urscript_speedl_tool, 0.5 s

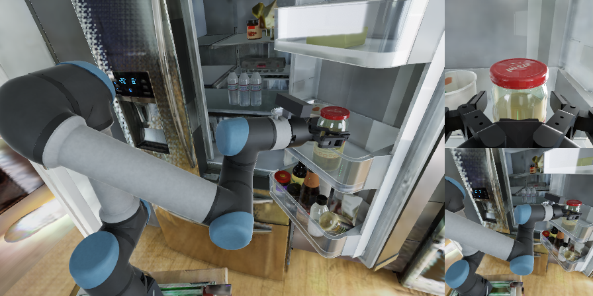R 251 283 489, 91 21 36, 37 0 -93, 85. Camera 968, -5 54 84, 100 9 0

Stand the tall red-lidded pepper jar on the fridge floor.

speedl(in_tool([0.000, -0.001, 0.001, 0.00, -0.01, 0.00]), a=5)
rq_move(168)
